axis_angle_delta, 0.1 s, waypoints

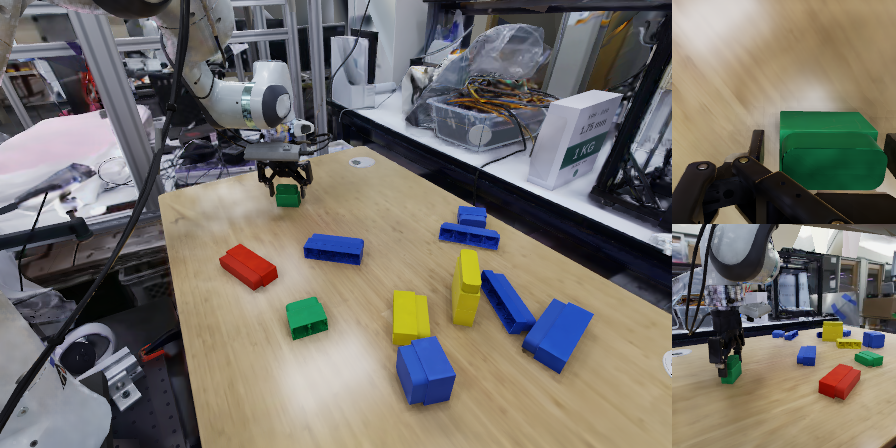R 541 370 28, -1 0 -100, -73 69 1, 85. Camera 214 -398 474, 44 71 -55, 83 -55 -4

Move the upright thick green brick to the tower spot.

position: -0.1 -0.1 0.2; rotation: -0.10 -0.32 0.94 0.6; gripper: 4.8
